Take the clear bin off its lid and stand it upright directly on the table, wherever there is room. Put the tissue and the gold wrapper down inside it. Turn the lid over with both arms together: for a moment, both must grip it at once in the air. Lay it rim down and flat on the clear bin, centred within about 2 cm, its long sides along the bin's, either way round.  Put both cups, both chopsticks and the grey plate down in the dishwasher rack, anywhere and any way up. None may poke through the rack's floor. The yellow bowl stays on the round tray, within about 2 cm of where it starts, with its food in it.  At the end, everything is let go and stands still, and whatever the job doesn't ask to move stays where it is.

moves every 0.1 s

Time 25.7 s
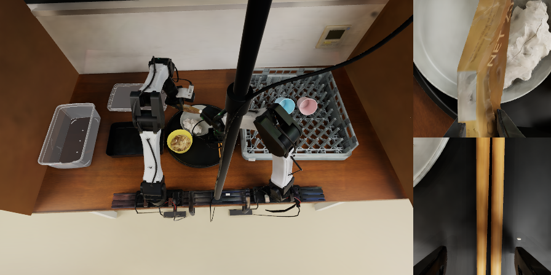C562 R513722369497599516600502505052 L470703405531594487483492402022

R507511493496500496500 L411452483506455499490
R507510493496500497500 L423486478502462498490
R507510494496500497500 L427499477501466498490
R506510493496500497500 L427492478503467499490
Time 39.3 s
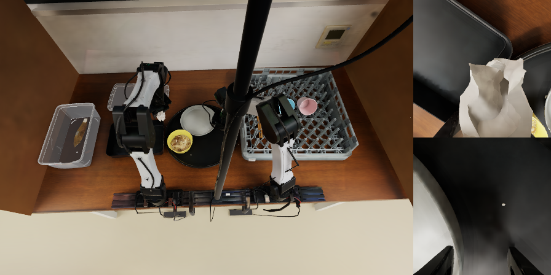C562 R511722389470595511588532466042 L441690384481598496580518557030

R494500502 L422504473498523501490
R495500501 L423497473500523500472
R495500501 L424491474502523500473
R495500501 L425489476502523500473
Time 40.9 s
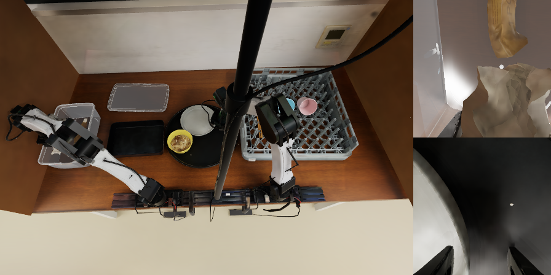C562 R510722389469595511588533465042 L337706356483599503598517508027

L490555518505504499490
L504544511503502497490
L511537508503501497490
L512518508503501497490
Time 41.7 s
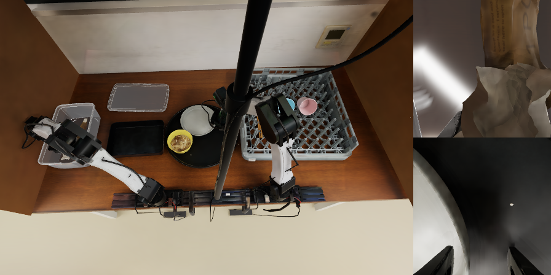C562 R510722389469595511588533465042 L336722357484599503599516507027

L505493510504501500490
L505493509504501500490
L503492510504501500490
L502491509504501500490
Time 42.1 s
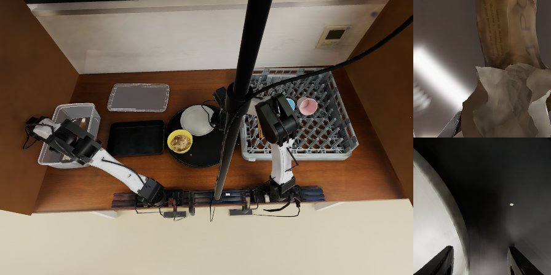C562 R510722389469595511588533465042 L337723357486599504599514507027

L501491508503501501490
L500491507
L500491505
L499491503
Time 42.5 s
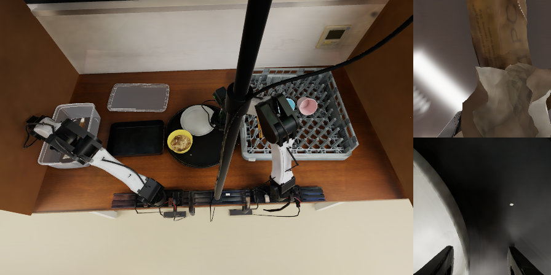C562 R510722389469595511588533465042 L338722359486599506599514506027

L498493501
L498497500
hold
hold
hold
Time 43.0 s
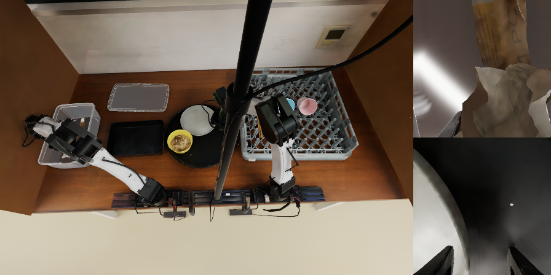C562 R510722389469595511588533465042 L338720359485599507599515506027

R500500501500499500460 L499500499500500500540
R500500501500499500460 L499500499500499500540
R500497502501500500483 L499500499500500500540
R501496502 L499500500500500500517
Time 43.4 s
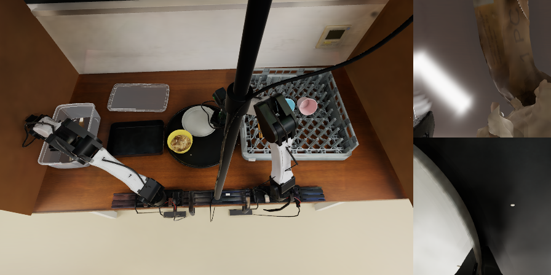C562 R510723389469595510588532465004 L338720359485599507599515507076

R501495502 L499500500500500500510
R501495502
R505491507 L501488498
R509488511 L502477496
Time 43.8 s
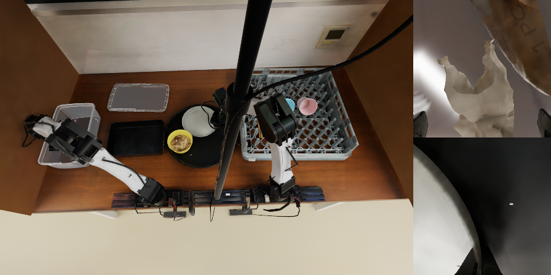C562 R510723388470595509588531465004 L339720359487599506599513506081

R514474516 L506443492
R517460522504499501497 L508411489502500503500
R519434525511494498497 L514400500504496507500
R519412524518488495497 L519407511506491509500
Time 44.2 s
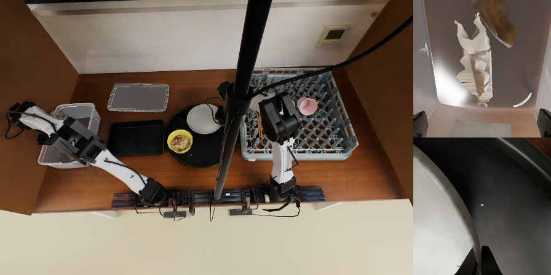C562 R517715390476597505591524466004 L344694356486599506599513508081

R523392527528481490497 L538453532508476505500
R528386530534476487497 L553494555509464503500
R539402531538471480497 L568517565509456499500
R547420530540468474497 L574522561508450496500
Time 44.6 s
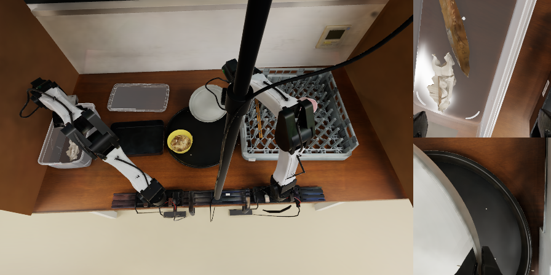C562 R523687396483595525598520491004 L359686373479597512594517530081

R555435530539468470497 L566514553508448498500
R560441530537469469497 L558505548509447501500
R571453527531472469497 L554503545509448503500
R575462528528473469497 L553504546509448503500
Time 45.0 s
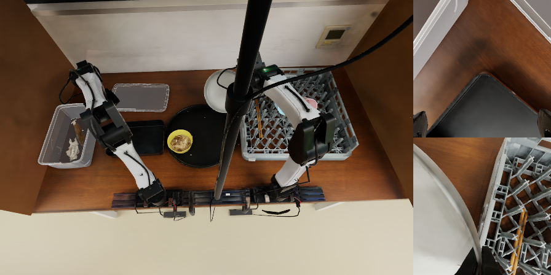C562 R543667410495578562596486525004 L387687394476597509569510572081

R579470529526473470497 L550511549509449504500
R577476528524473471497 L547524551508449503500
R571478526522471472497 L541547544506450502476
R563478525522469473497 L535559539506451503476
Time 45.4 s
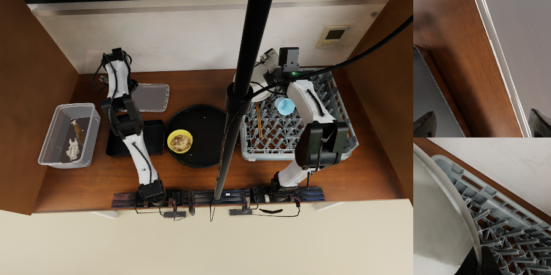C562 R573659423502558581581452533004 L406692412472596507532503595064

R556476525522467474497 L518564524504460504463
R552479526522467474497 L504564514503468504474
R544491526518469477497 L485562500500483504486
R539494526517471480497 L473568485494494503500
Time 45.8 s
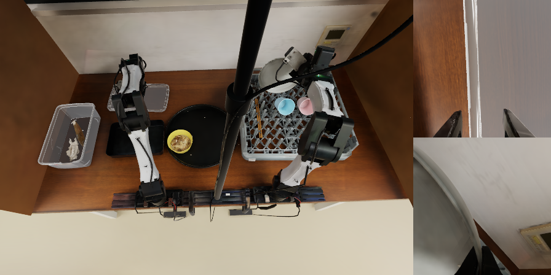C562 R597656432494541591558427537004 L410707420469595508506493600031

R525492520513478488497 L472564479490500502500
R516491514509484494497 L473553479489501502500
R502490507505489498497 L482539485490502502500
R495488504505493500497 L489533488491502502500
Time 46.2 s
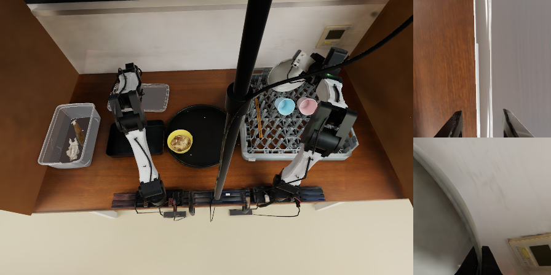C562 R605658436486538592548422540004 L404716418468595507505495600031

R491486500504495501497 L492529489492501502500
R491485498503497501497 L493526489492501502500
R492486498503497501497 L493526488492500502500
R493486498503497501497 L493526488492500502500
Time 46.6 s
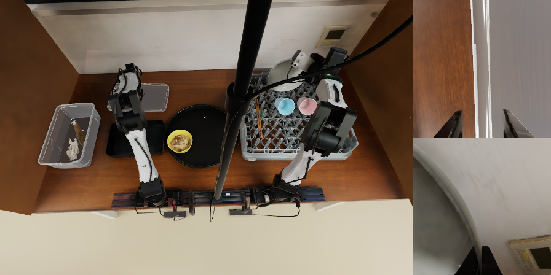C562 R604658436486538591548422540004 L404716419468595507506495600031

R493485498503498501497 L493525488492500502500
R494485498503498501497 L493525488492500502500
R494485498503498501497 L494521489493500501500
R495485497503498501497 L495513492495500501500
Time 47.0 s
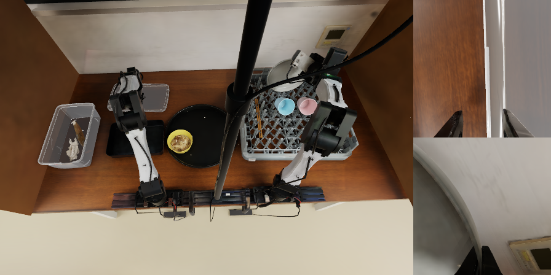C562 R604659436485538591548422540004 L403722416467595501506501600031

R495485498503498501497 L497505496
R495485498504498501497 L499501498
R496486498503499500497
R497488498503499500497
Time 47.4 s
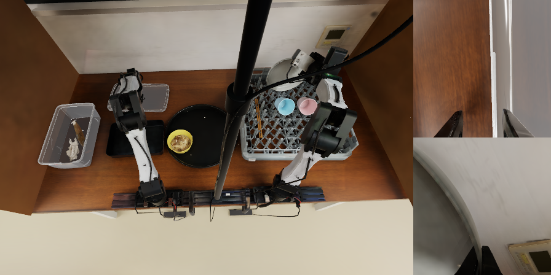C562 R603656436484536592548422540004 L402723416466594500506502600031

R499492499
R500497500
hold
R502499501
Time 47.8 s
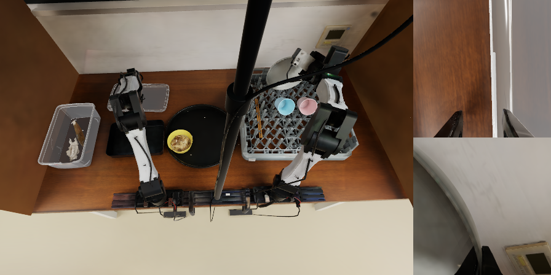C562 R602655436483535592548421539004 L402723416466594500506502600031

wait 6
R501502501
R501502500
R501502500
R501502500
R500502500
R500502500 L501501500
R500502500 L501503500
R501502500 L501502500
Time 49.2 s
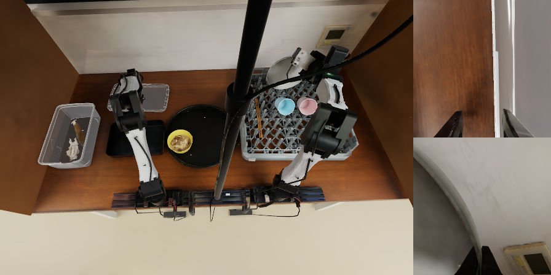C562 R602654436483535592547421538004 L402723415467594499506503600030

R501502500
R500502500 L500500502
R500502500 L500500502
L500500502
R500502500 L500500502
R500502500 L500500502
hold
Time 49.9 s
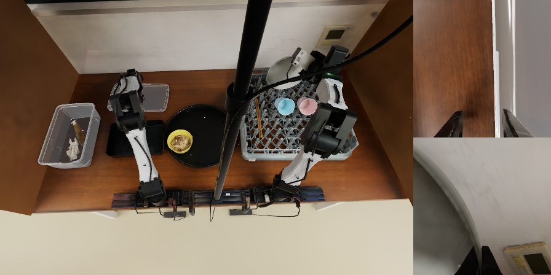C562 R602654436483535592547421538004 L402724415467594500506503600030

R501502500
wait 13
L500501501
L500502501
L500502501
L500502500
L500502500
L501502499
L501502499
L501502499
L501502499
L501502499
L501502499
L501502499
L500502499
L500502499
L501502499
L501502499
L500502499
L500502499
L500502499
hold
hold
hold
hold
hold
hold
hold
hold
R499502507 L500501499500500500493
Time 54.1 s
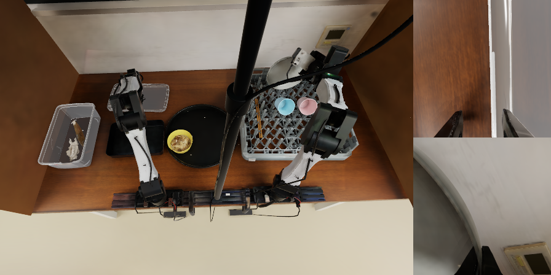C562 R602655436483535592547421539004 L402724416467594500506502600030

R499504513 L500500499500500500493
R500510513 L501501498499500499489
R499511510 L501501497499500499492
R498519505 L501500498499500500490
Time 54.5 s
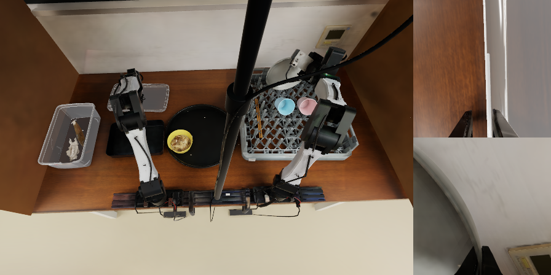C562 R603659439483535592547421539004 L402724417466594502506500600017

R497536501 L501500497499500499493
R496556501496500501497 L501500497499500499487
R496564503494500502497 L501501497499500499490
R496550505492500501497 L501500497
